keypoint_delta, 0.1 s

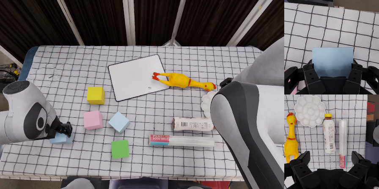R 260 525 155, 0 100 -1, -8 -1 -100, 85. L -354 765 104, 3 95 -30, -99 -1 -10, 60. Camera 833, 1 93 37, 100 -1 0

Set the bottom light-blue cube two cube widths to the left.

L500508501541500504462499496
